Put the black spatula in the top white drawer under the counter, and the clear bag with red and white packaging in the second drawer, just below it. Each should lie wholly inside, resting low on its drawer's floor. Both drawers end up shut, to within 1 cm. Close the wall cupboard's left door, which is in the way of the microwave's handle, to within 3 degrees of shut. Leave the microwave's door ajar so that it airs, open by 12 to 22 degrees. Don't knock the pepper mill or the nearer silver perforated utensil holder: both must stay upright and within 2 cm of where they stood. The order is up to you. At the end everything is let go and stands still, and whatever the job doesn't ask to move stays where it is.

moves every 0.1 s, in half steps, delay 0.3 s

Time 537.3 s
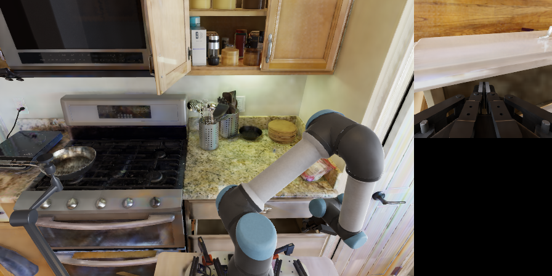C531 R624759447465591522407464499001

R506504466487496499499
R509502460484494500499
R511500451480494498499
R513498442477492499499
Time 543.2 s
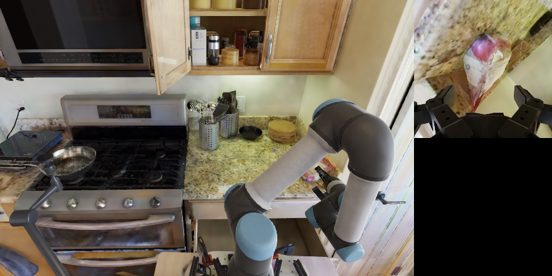C531 R639685468515534593434434535085

R508514536
R511526566
R516536591
R517540600
R517540602
R494534585502490501500
R473526570502480501500
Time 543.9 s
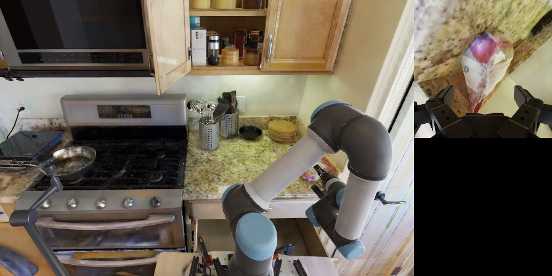C531 R640688476515535593434434535085

R445518548500470500500
R424512532499464502500
R406508522499462502500
R395502517500462500500
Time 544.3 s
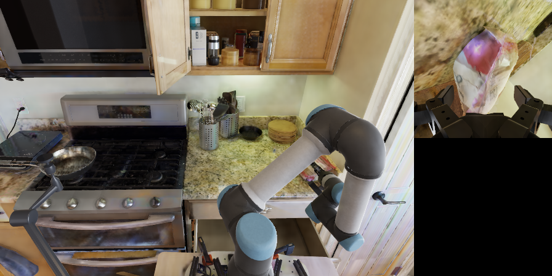C531 R639691486510534593432434532085

R404498506500464500500
R415492500502468501500
R463482478499478504500
R509472460498488506500
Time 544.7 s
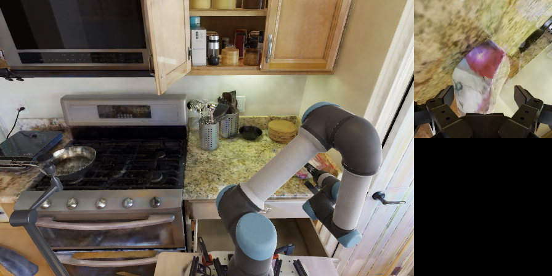C531 R629692489495535594428434521085

R538470451498494506500
R552468447496500505500
R543476460
R529484473
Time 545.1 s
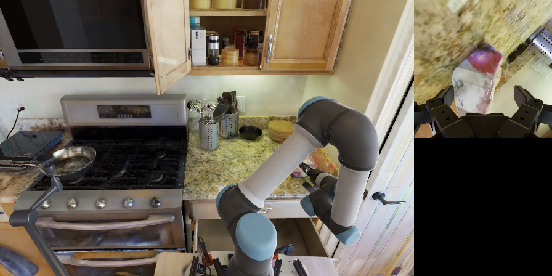C531 R625690486486535593428433515085

R517490483
R509494489
R507496492
R504498495
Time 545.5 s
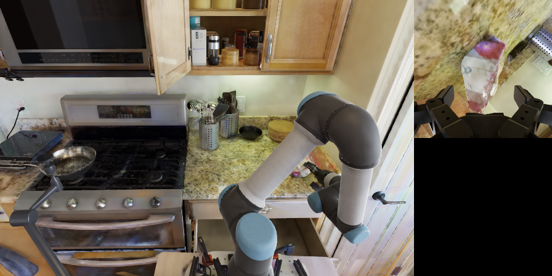C531 R630688482486536592429432516085

hold
hold
hold
hold
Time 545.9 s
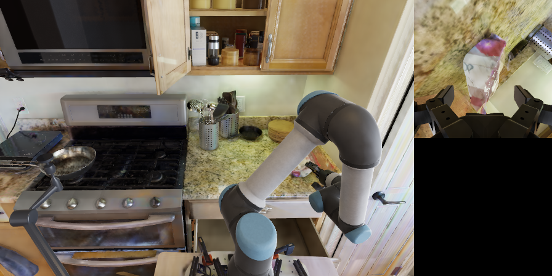C531 R631687481486536592429432516085

hold
R495508514
R492516527502498501500
R490524545
R488528556
R487530566
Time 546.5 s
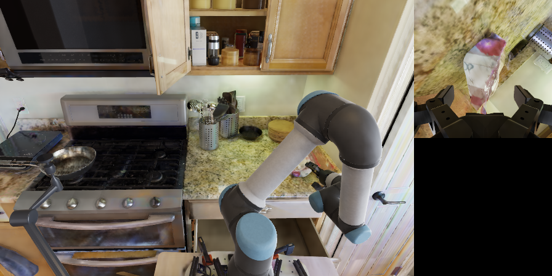C531 R630687481487536592429432516085

R486530570
R489528567
R490526563
R492520549500500500493
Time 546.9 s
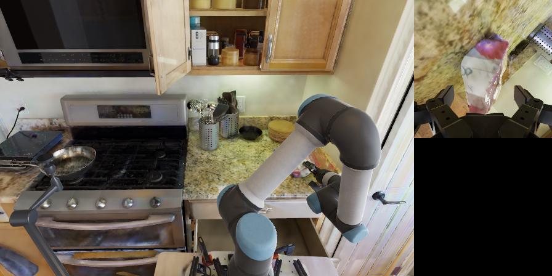C531 R629690488486536592429432516085

R494516534499500502493
R496510523499500502460
R497508516500500500460
R498506509500498500460
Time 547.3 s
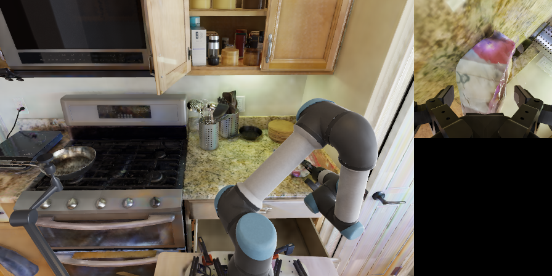C531 R628693494486536592429432516085

R499504507500498500460
R499504504500498500460
R499504504500498500460
R499504504500500500460
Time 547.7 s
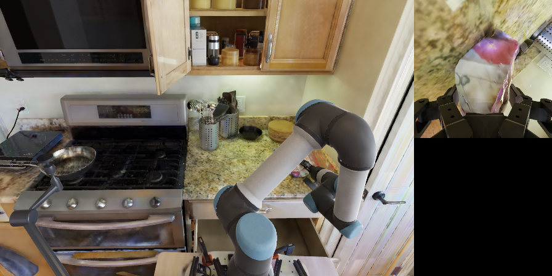C531 R628693496486536592429431516057

R497504503500500500460
R499504502
R499504502
R499504502
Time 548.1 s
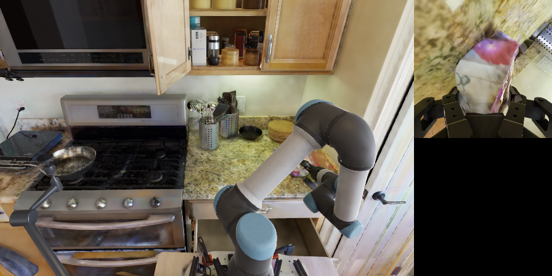C531 R628693496486535592429431515057

R499504502
R494486500
R491468498
R479442490499498502490
R469420484500494500490
R449416464498486499490
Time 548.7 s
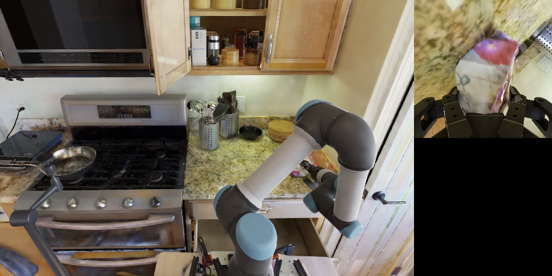C531 R628693496486536592429431515056

R434420445498478499490
R419434426498468499490
R406446413498462499490
R397456402500458500490
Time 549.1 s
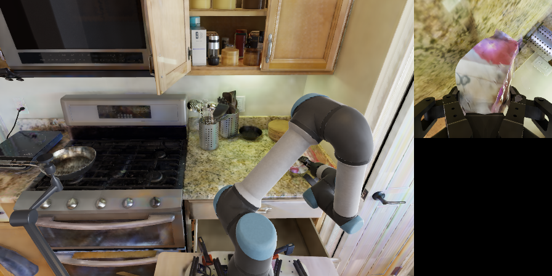C531 R623685494482536591428431514056

R390460395500454500490
R374460379500446500490
R361460365500438500490
R345468343501424498490
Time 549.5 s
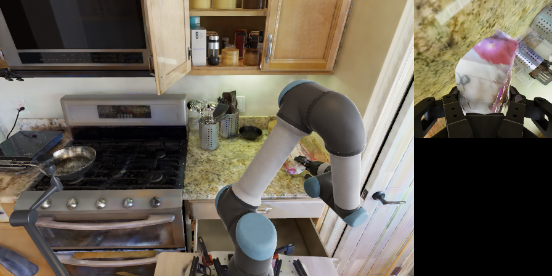C531 R613679484469538587427432504056

R331472323501412498490
R323490305501396498490
R323506292503382500490
R337536291504372501490
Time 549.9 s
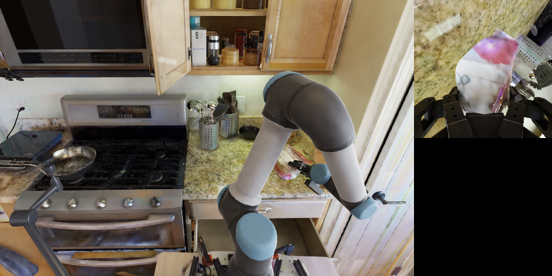C531 R600678471452540578427432490056

R361562301506370502490
R391604330506380502490
R414638355506388500490
R440672402507410495490
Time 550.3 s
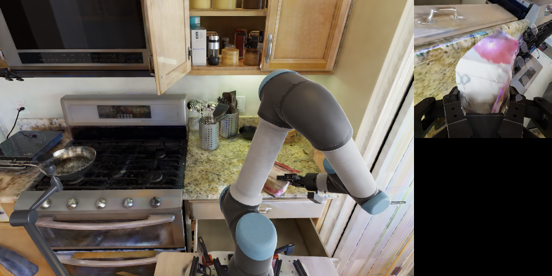C531 R579681447421541546440432457055

R461696439509428492490
R480712477511450488490
R492720503512464486490
R497726521513474485490
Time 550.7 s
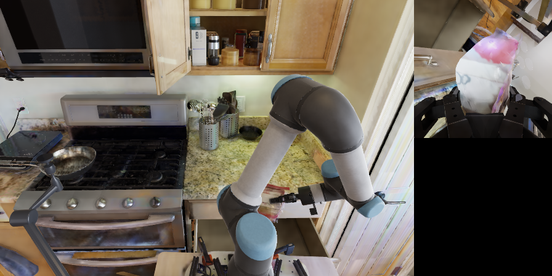C531 R569698431409541509464434434055

R499728531515478486490
R491728537512484489490
R481728540511488494490
R473728537507492498490
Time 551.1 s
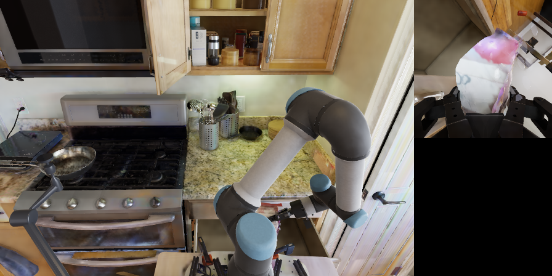C531 R569725431411546497471439426055

R467728535504496501490
R473720524
R480714517
R486684509
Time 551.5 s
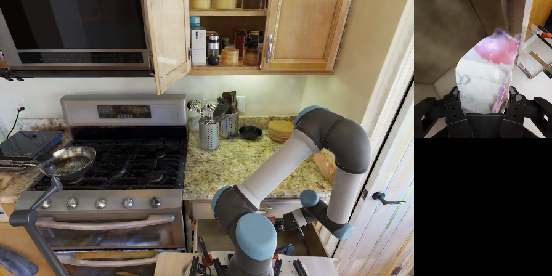C531 R567752436412548495473443422055

R492658503
R493626502
R496600502
R497580500
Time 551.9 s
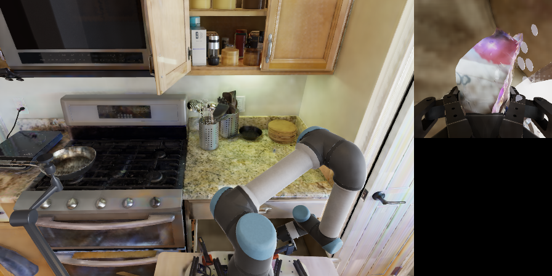C531 R565777438412548495474443422055

R497568500
R499548502500500500525
R499534502500500500525
R499520502500500500525
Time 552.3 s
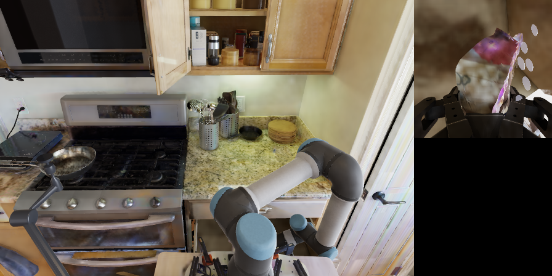C531 R564788438412548495474443422055

R499510502500500500525
R499506502500500500523
R499502502500500500508
hold
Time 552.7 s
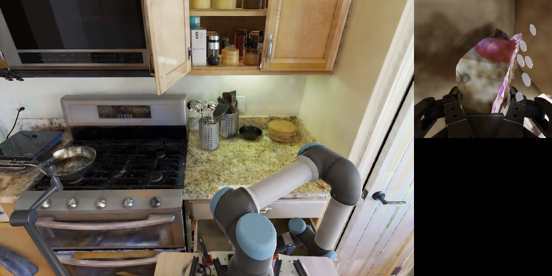C531 R564792438412548495474443422072

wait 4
R520490502
R537480503
R573456505500500497500
R604432506501500493500
R617392496502500470484
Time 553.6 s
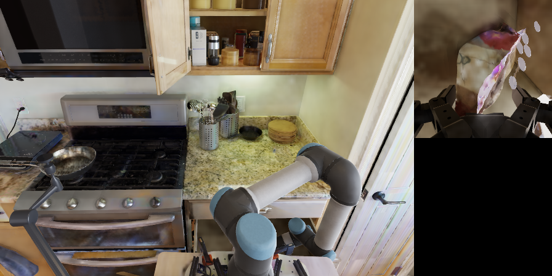C531 R565792438412547495474443422080

R621358486504500450484
R617326472504502429468
R615304463503504415468
R622308442490512411465
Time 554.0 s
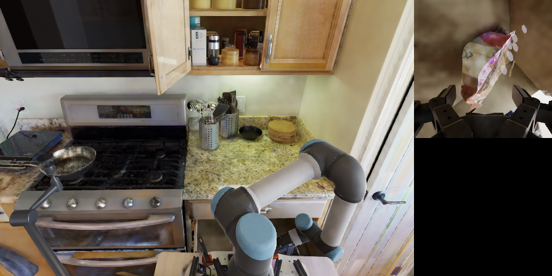C531 R576783439415553495471445422080

R631318423479522412471
R650352395458542421470
R666382371442560430475
R677408355431574437474
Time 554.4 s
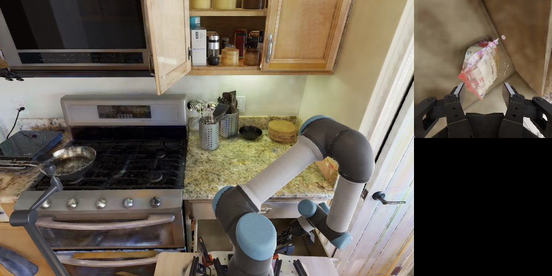C531 R590761434438578496452458423048

R685424343424584441478
R677438347424584447477
R669448353429582451480
R642482377442568460485
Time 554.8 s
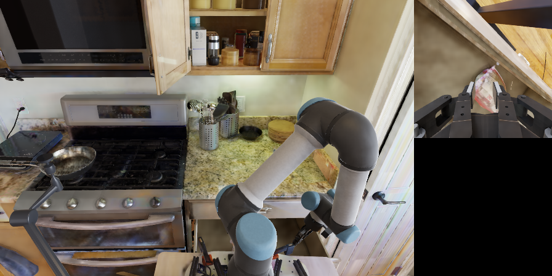C531 R610748419461591487424460448023

R617514400452556466488
R579562431469538478494
R551600454479524487500
R528606474488514492500
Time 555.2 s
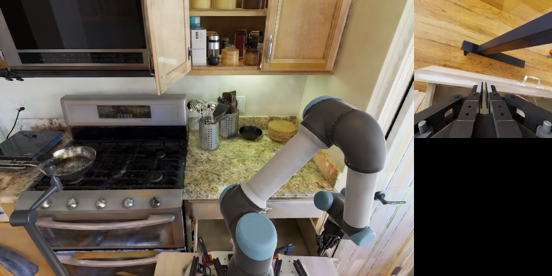C531 R629744403472592472407467486003

R515600489495508496500
R507574504500504497500
R504548514504504498499
R503528521507502498499
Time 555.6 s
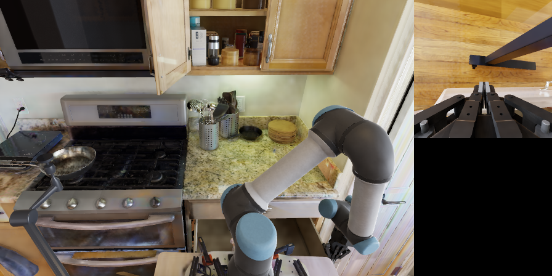C531 R635755398474591467404472498001

R500514527508502499499
R501506533511504499499
R501504538513504501499
R500502548516504500499
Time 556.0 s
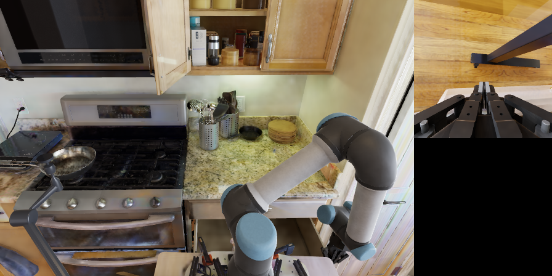C531 R635760400474591469404472499001

R501502557518506500499
R500500567524506500499
R499500577527508500499
R502500589531510501499
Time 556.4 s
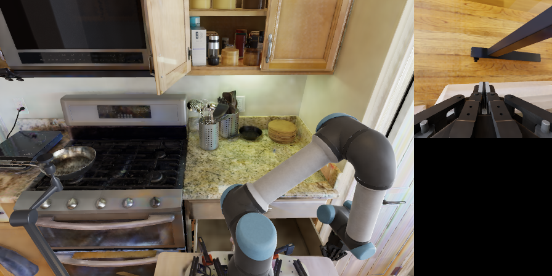C531 R635761405473593474404472499001

R501498599536510502499
R501498608540512503499
R501498615544514507499
R501500618549520514499
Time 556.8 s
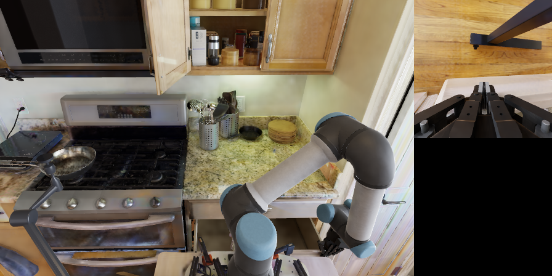C531 R634762414472595486404472499001

R501500618551524521499
R499502616556528530499
R499502613559530536499
R499502613564534543499
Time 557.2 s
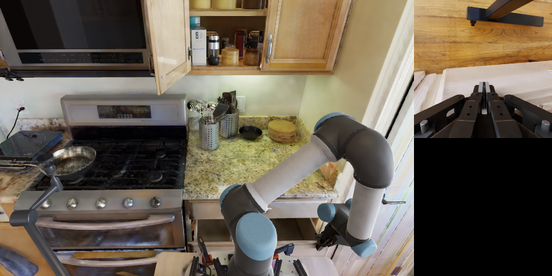C531 R634762428468595506405468500001

R501500615565536547499
R500500609565534547499
R503498603561534546499
R504498586548526534499
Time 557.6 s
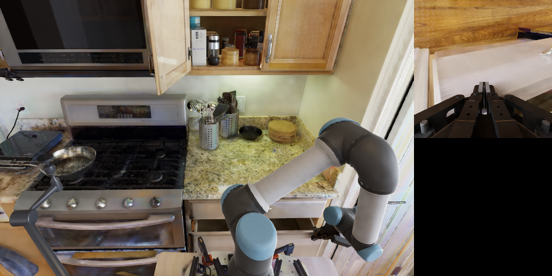C531 R633763442457584533411454502001

R505498571533518523499
R506498548518512513499
R505498528510506506499
R502500515505504504499
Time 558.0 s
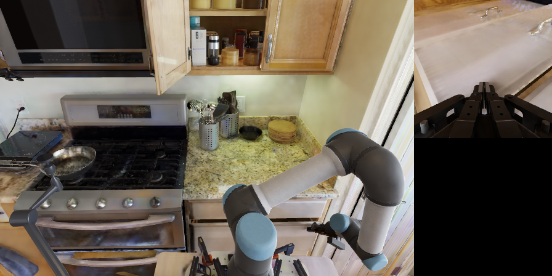C531 R633762454449565556421439500001

R502500507
R502500504
hold
hold
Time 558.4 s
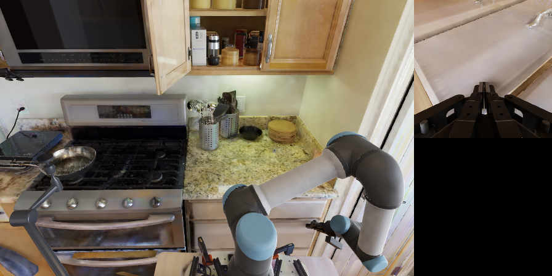C531 R634762457449561560423436499001

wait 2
R489484491494496492499
R480470480490492484499
R458436460478486467499
R441404443469480454499
R432354444464478450499
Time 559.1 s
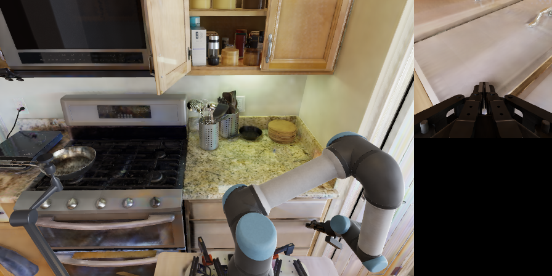C531 R633762457449562560422437500001

R430314447461478450499
R434282460465482458499
R439260473468484464499
R440250487472482465499
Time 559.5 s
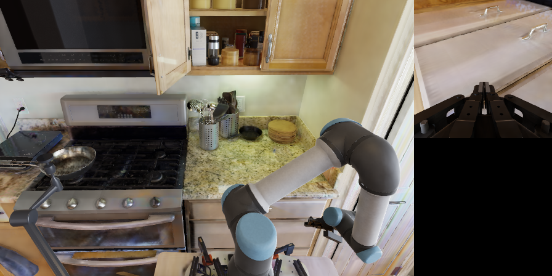C531 R627749451457577547412452500001

R440246498475480468499
R432258523482462457499
R425272546486446446499
R417310574494424434499
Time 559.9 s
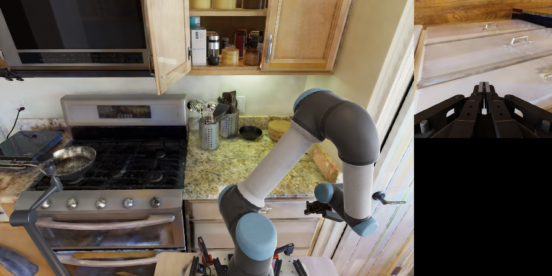C531 R620720449467588534406466498001

R412342598501406423499
R404374615507390416499
R399394630510382413499
R386402637514378408499
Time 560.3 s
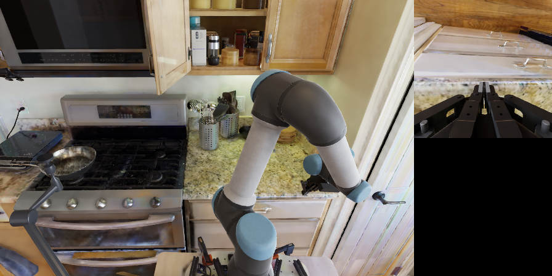C531 R612695456482595523404487476001

R372404640515376407499
R349398642516378405499
R334392641519380405499
R316388634521386407499
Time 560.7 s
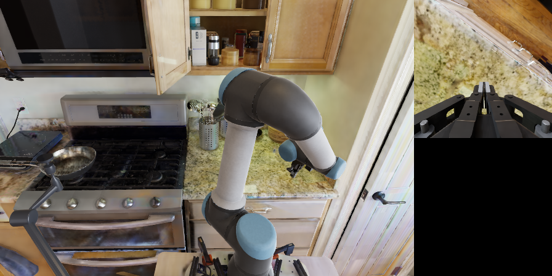C531 R600682472505597525428521433001

R304384629522392408499
R293380611525400410499
R285376599525406413499
R278374577528412416499
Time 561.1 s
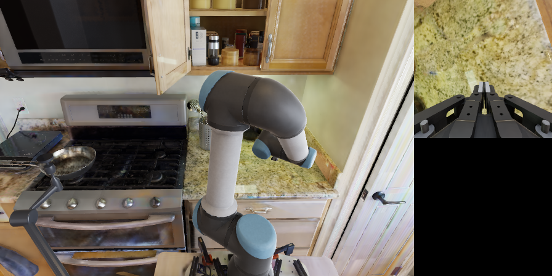C531 R580670490526588541482546413001

R273372559529418419499
R270372535532424421499
R267372517533430426499
R267372496535436430499
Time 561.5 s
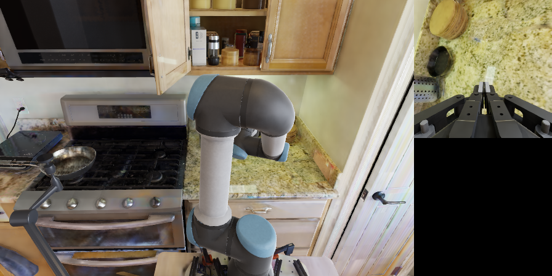C531 R554654502534571562534552422001

R268372480535440432499
R269376460537444437499
R270378447537448439499
R273380431539452441499
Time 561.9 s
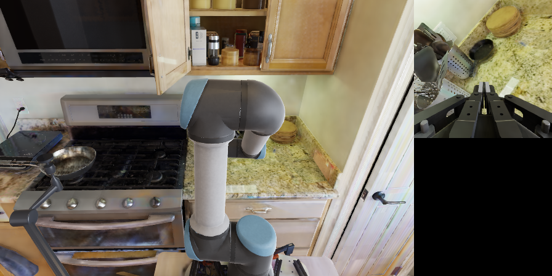C531 R526639505531550581569546445001

R275384417539456444499
R279388400539460449499
R283394387539464452499
R289400371538468456499
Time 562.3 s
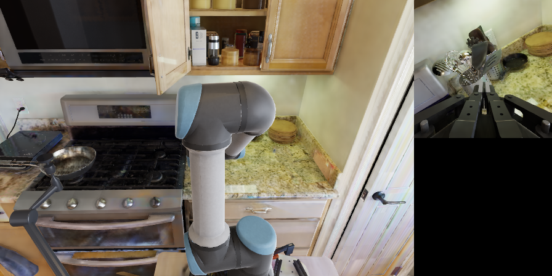C531 R498624499522529593589532469001

R294404362538472459499
R305404358537474464499
R315404356536476465499
R351392375534480471499
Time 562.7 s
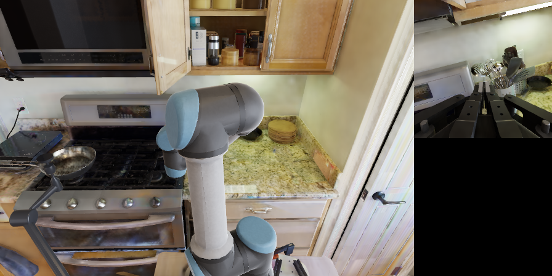C531 R471611486511510599598517488001

R382380394531482477499
R428366424527486484499
R462356446524490491499
R488366465520494496499
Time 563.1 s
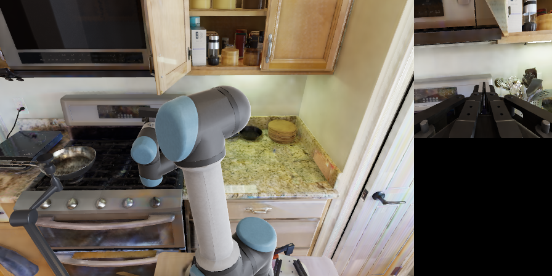C531 R450599470501495600600504499001

R501380477515496498499
R508414485510498501499
R508444491506498500499
R507468495
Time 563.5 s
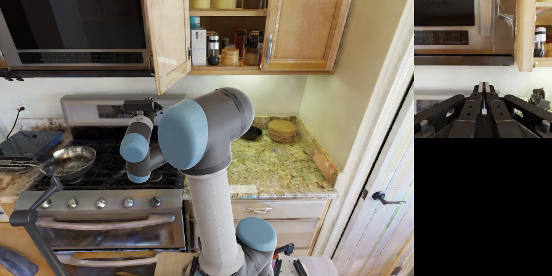C531 R445584464496486599600500504001

R505482497
R507490498
R507492498
R506494500
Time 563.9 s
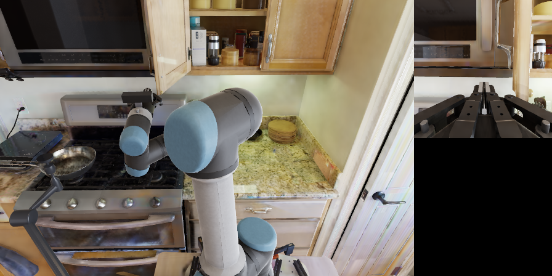C531 R445578463495484599600500505001

R506496500
hold
hold
hold
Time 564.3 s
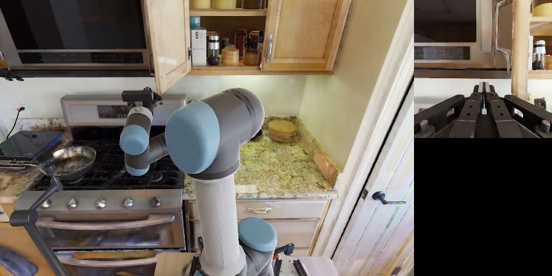C531 R445577463495483598600500505001

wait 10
R517504499
R535504499
R544504499
R549500498
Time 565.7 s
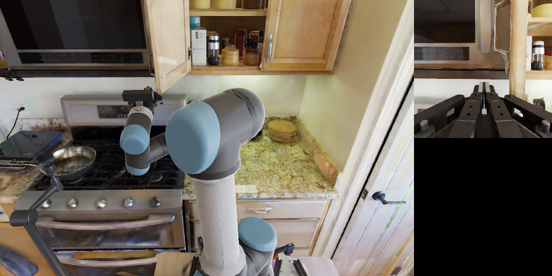C531 R446577463495483598600500505001

R547498498
R544496499
R544496496502504501499
R543494493
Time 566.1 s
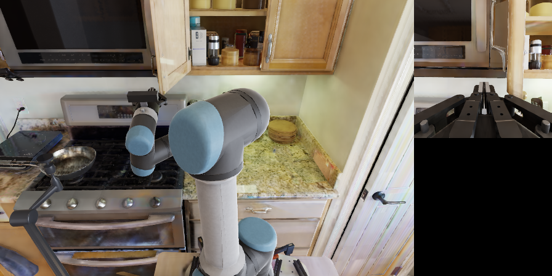C531 R451578463495484599600500505001

R553494491502508501499
R563494489502510501499
R583494487502514501499
R598496488502518501499
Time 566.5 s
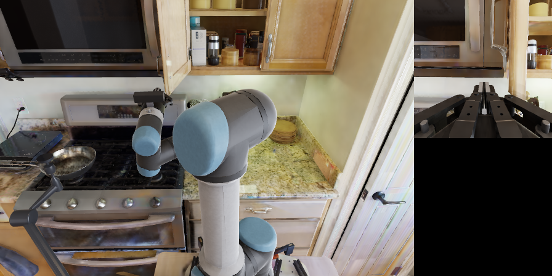C531 R455578462496483599600500504001

R621496489500522500499
R640496492500524500499
R660496505500528500499
R674496517500528500499
